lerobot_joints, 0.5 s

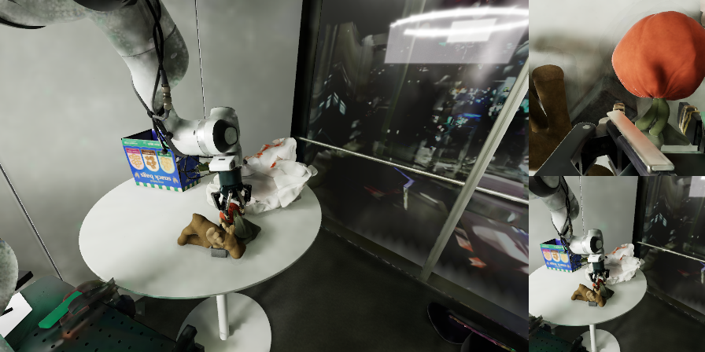R joints 17 30 -14 -115 -3 136 129, 563 2 53, -14 -18 -97, 85 -53 -2, 50. Camera 36 -313 500, 83 34 -44, 39 -92 4
{"j1.pos": 17.2, "j2.pos": 29.7, "j3.pos": -14.2, "j4.pos": -115.0, "j5.pos": -3.4, "j6.pos": 135.9, "j7.pos": 128.9, "grip.pos": 61}

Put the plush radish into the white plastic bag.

{"j1.pos": 16.6, "j2.pos": 29.1, "j3.pos": -14.0, "j4.pos": -116.6, "j5.pos": -2.9, "j6.pos": 138.5, "j7.pos": 128.3, "grip.pos": 0}
